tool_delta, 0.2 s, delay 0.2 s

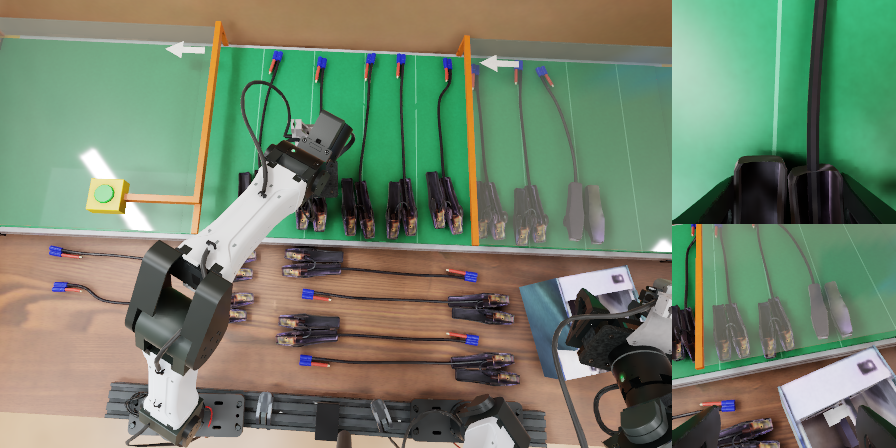R 374 577 39, 18 64 74, 97 0 -24, 67. L -36 796 290, -1 95 30, 100 1 2, 49. Camera 858, 2 97 25, 100 -2 0

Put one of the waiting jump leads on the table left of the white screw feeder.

R500500500500500500499 L506477425501507488482
